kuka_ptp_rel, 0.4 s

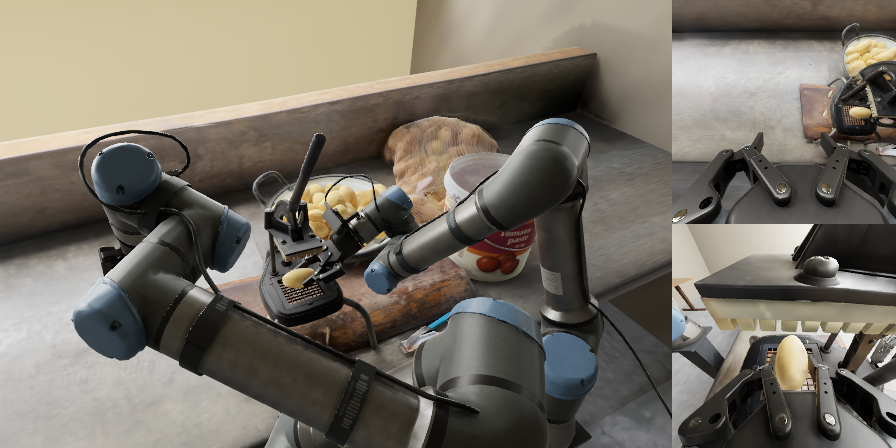R joints -58 -111 -120 3 137 -40, 474 57 200, 1 86 -51, 100 -1 0, 50. L joints -44 -53 -110 -85 70 41, 368 369 439, 49 2 -87, 1 -100 -1, 88. Camera -308 346 980, 72 -35 -60, -43 -90 0

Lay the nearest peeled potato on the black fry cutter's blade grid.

R: PTP_REL {A1 -0.07, A2 -0.43, A3 0.02, A4 0.55, A5 0.03, A6 -0.06}
R: GRIP(9.4)
